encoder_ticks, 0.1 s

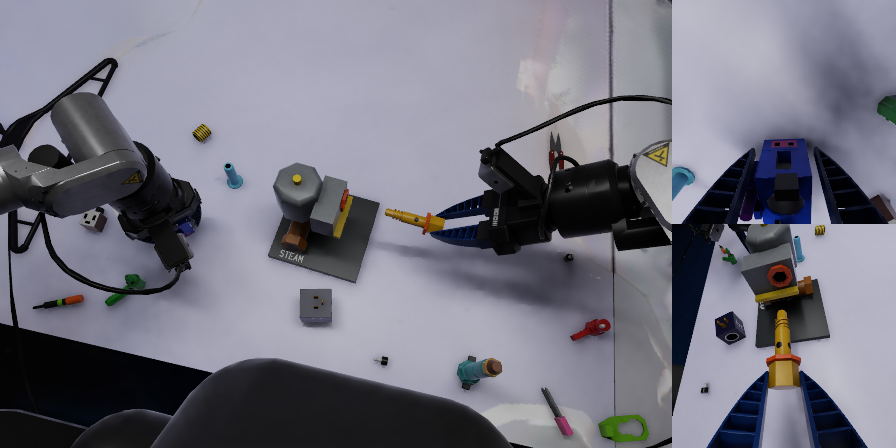R joints -63 -65 56 -74 47 -72 23, 409 -120 128, -9 78 -62, 96 -10 -27, 29. L joints -57 82 -62 -107 -96 -73 5, 347 315 28, 0 -1 -100, -70 71 -1, 59. Camera 127 -17 776, 36 8 -93, 22 -98 0
1329,1311,2680,1202,2578,1230,2314,29,1395,2976,1348,832,955,1213,2106,59

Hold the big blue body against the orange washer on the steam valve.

1329,1311,2680,1202,2578,1230,2314,0,1393,2968,1346,839,952,1205,2107,17
